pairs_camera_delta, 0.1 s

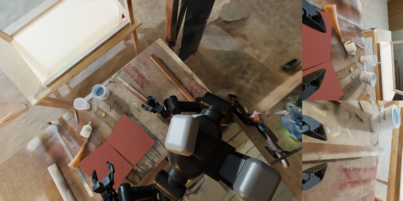R -48 3 1278, -53 -33 78, 62 -78 10, 61. L -342 436 1060, -47 -56 68, 82 -56 10, 92. Camera 1335, 0 -13 -99

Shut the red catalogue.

R: position x=+6 y=-5 z=-28 rotation rx=-0.1 ry=-0.6 rz=-1.0 grip=+1
